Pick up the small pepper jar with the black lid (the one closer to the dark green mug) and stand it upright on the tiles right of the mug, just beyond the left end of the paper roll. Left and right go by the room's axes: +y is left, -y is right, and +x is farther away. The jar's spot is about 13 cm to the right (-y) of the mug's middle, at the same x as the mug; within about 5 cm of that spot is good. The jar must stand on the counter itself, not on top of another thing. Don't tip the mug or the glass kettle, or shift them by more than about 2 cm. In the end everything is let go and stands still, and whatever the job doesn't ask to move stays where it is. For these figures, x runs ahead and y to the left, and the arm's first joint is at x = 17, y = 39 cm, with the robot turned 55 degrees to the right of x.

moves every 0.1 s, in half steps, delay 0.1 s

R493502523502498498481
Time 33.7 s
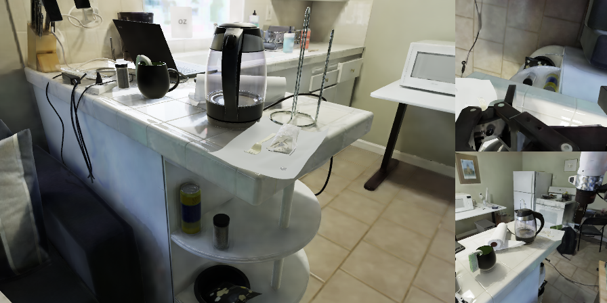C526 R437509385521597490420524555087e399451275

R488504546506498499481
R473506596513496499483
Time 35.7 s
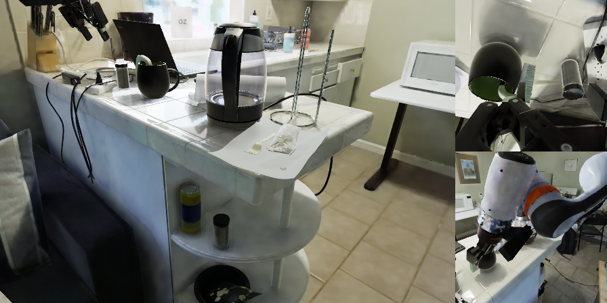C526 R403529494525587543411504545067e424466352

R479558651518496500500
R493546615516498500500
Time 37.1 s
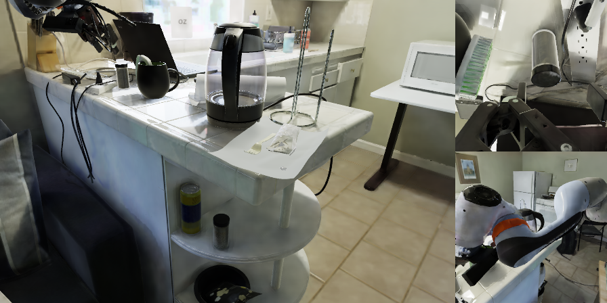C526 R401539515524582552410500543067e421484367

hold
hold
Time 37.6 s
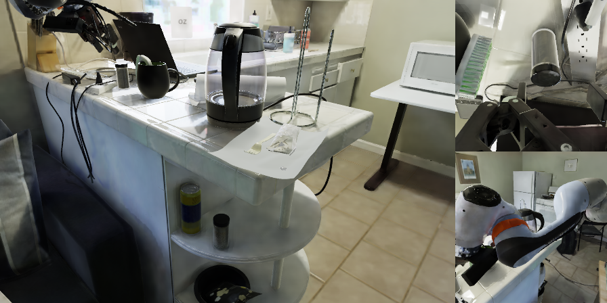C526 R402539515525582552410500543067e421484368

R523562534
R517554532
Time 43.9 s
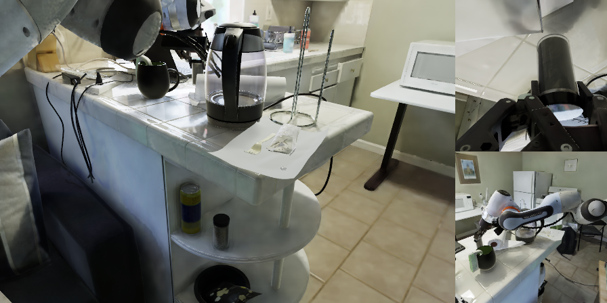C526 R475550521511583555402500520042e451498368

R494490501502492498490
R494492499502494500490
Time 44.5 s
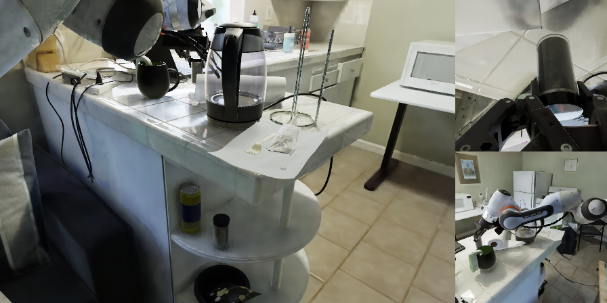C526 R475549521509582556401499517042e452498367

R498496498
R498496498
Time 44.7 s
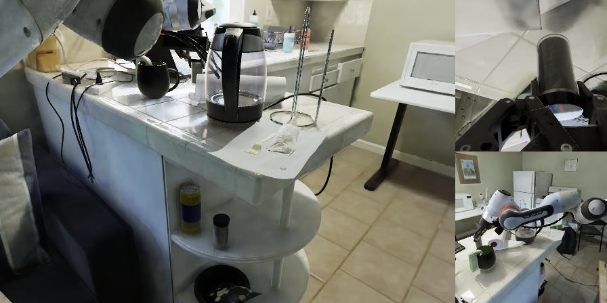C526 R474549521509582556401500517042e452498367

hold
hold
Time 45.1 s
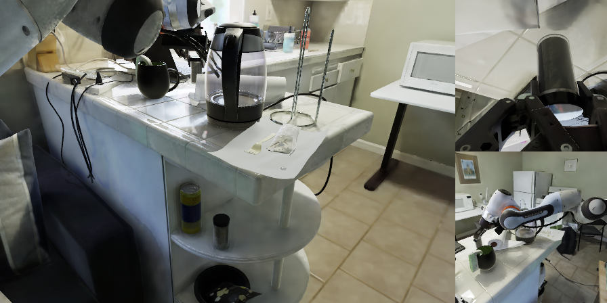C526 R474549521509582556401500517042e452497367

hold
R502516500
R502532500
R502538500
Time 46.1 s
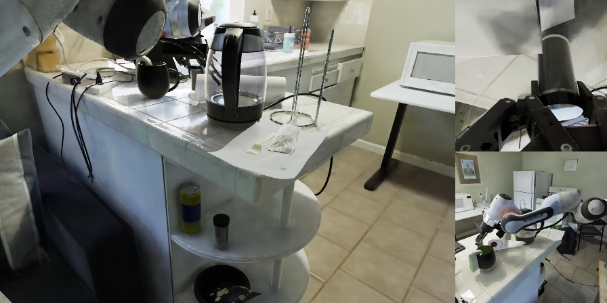C526 R474555520509583555401500516042e453498367

R502506511
R502506511
R502506511
R500506510
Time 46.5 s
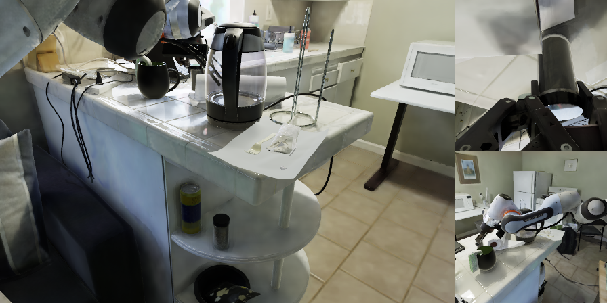C526 R474555520509583555401500516042e453498367

R500504508
R501502506
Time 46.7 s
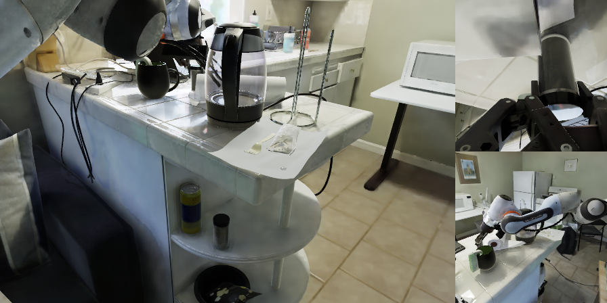C526 R474556520509583556401499517042e453498367

R503498507
R503496505
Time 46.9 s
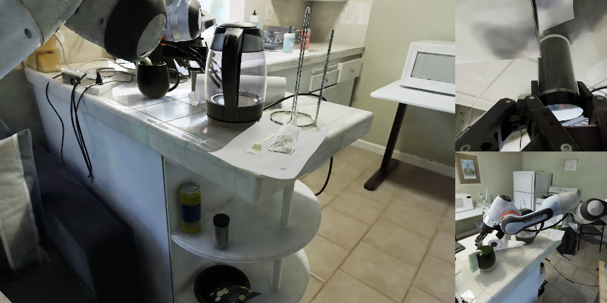C526 R474556520509582556401499517042e453498367

R503498505
hold
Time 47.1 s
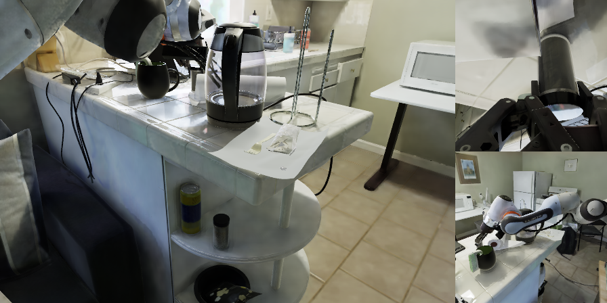C526 R474556521509582556401499517042e453499367

hold
hold
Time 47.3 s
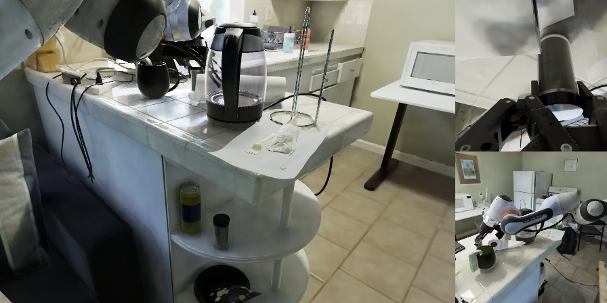C526 R474556521509582556401499517042e453499368

hold
hold
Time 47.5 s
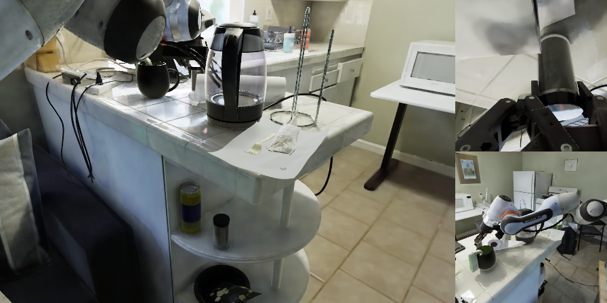C526 R474556521509582556401499517042e452499368

R500500498500500500525
R498500498500500500525
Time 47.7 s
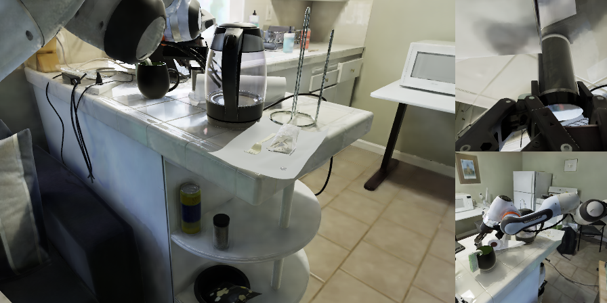C526 R474556521510582556401500517042e453499368

R498500498500500500525
R498500498500498500520
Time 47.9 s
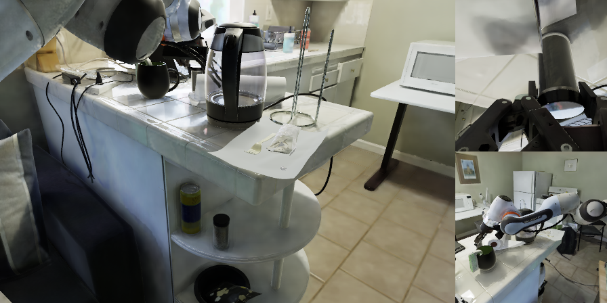C526 R475556521510582556402500517056e452499368

R498500498500498500511
hold
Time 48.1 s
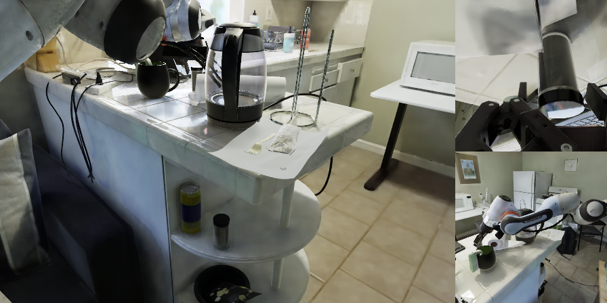C526 R475556521510582557402500517068e452499368

hold
hold
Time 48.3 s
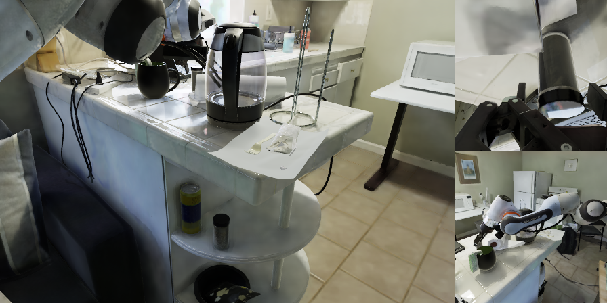C526 R475556521510582557402500517068e453499368

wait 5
R495454485
R494410470
R493370456
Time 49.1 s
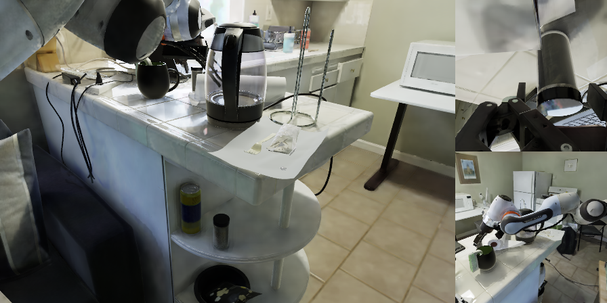C526 R474552521509581558401499517068e453497367

R491350441
R490394443492500500500
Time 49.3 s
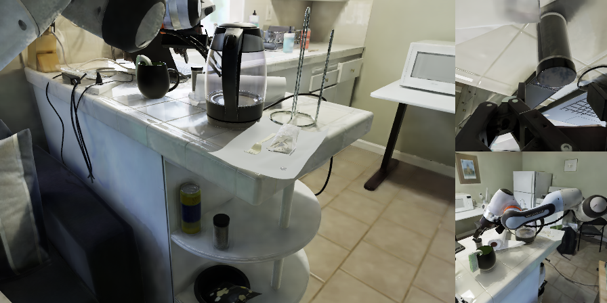C526 R474540520510579560401500517068e453491364

R490446453489500502500
R491492467489500502500
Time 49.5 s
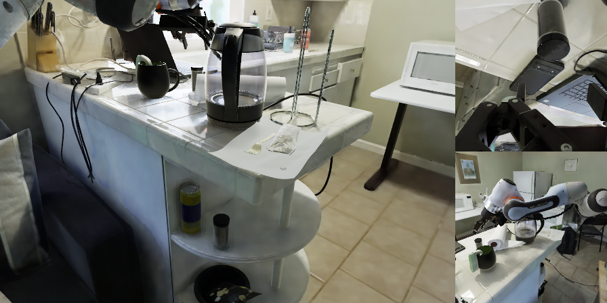C526 R474531517511580559401501517068e453486361

R493514478491500504500
R495518485493500505500
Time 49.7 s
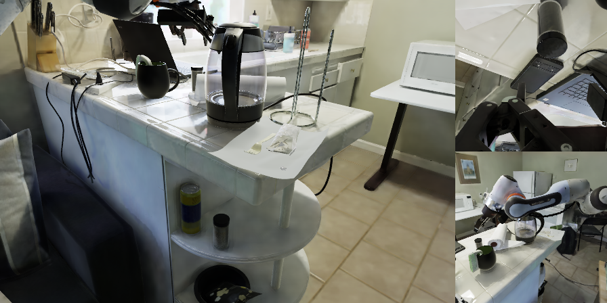C526 R473532516511580559401502516068e453485360

R497510487495500505500
R500502490495500503500
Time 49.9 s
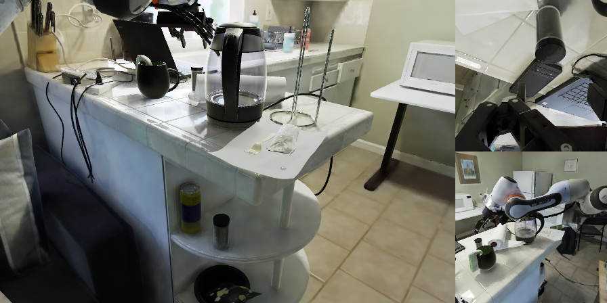C526 R473533515510581558401500517068e453485360

R500498492
R499494494
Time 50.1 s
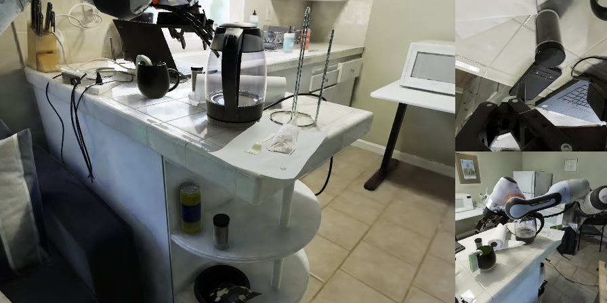C526 R473534514509582557401500517068e453484360

R498496498
hold
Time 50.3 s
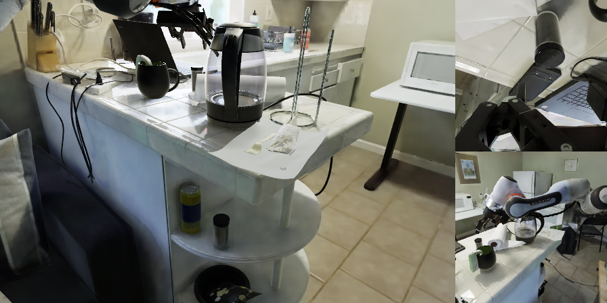C526 R473533514509582556401500517068e453484359

hold
hold
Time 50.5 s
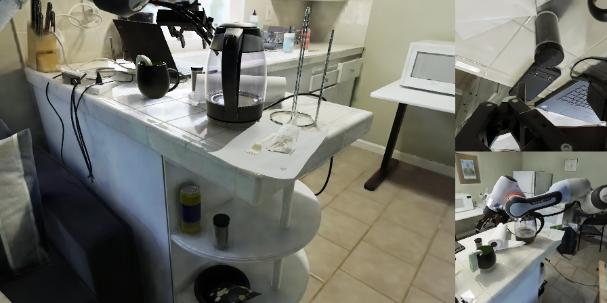C526 R473533514509582556401500516068e453484359

hold
hold
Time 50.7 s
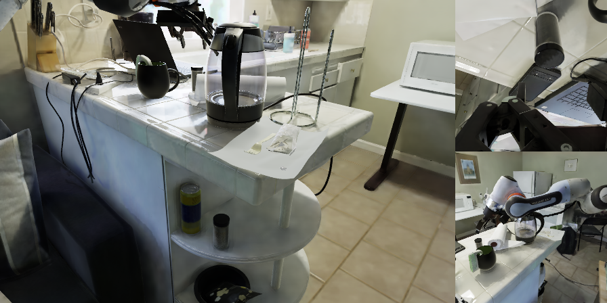C526 R473533514509582556401500516068e453484359

hold
hold
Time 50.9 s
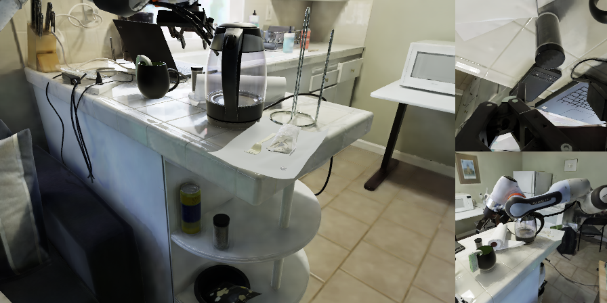C526 R473533514509582556401500516068e453484359

hold
hold
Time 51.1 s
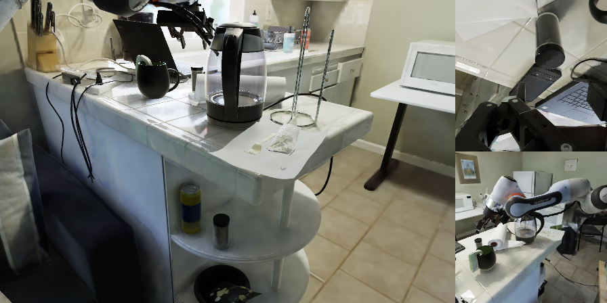C526 R473533514509582556401500516068e453484359

hold
R502498502
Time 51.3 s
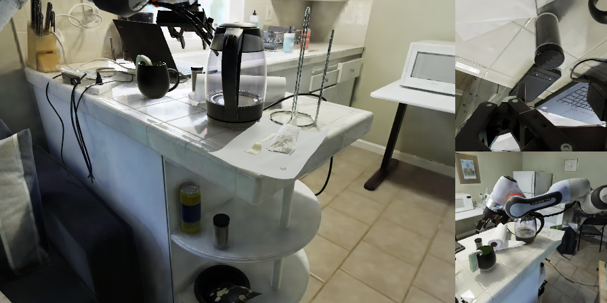C526 R473533514509582556401500516068e453484359

R502498502
R502498502
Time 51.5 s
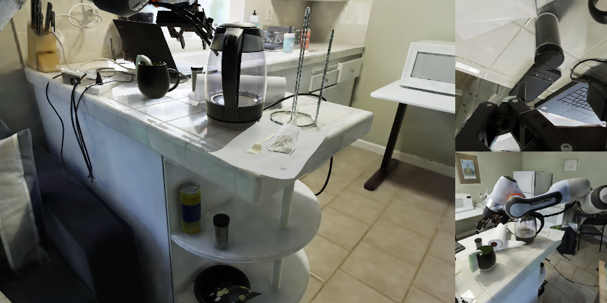C526 R473533514509582556401500516068e453484359

R502496502
R502498502
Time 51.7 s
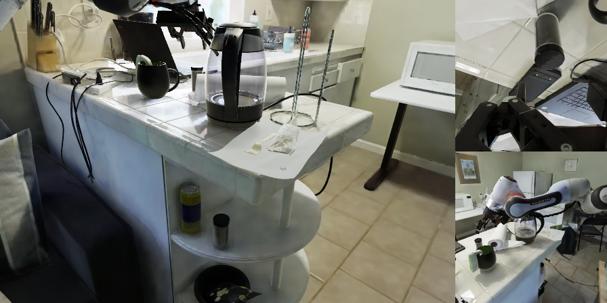C526 R473533514509582556401500516068e453484359

hold
hold
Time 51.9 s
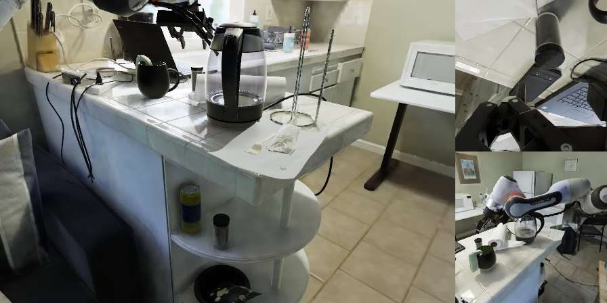C526 R473533514510582556401500516068e453484359

done
